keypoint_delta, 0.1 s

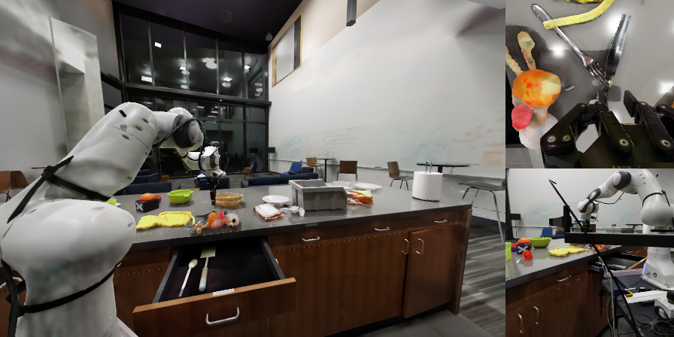R -251 315 963, 0 100 0, -17 0 99, 35. Camera 409, 0 11 99, 100 1 0

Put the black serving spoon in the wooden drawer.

R500502500497501506500500497
